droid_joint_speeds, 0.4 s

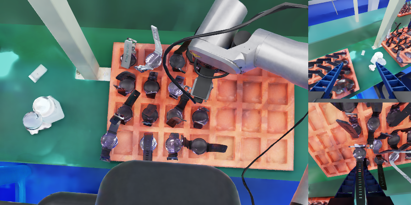R joints -87 -44 90 -85 95 -70 -13, 409 -136 114, 0 -8 -100, 26 96 -8, 19. L joints 33 25 56 -125 -88 -77 -37, 240 422 234, 75 -28 -60, -37 -93 -2, 102. Camera 124 -11 1142, 18 1 -98, 7 -100 0

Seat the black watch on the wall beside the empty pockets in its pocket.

[0.08, 0.11, 0.04, 0.15, 0.02, 0.06, -0.07, 1.00, 0.00, 0.00, 0.00, 0.00, 0.00, 0.00, 0.00, 0.00]
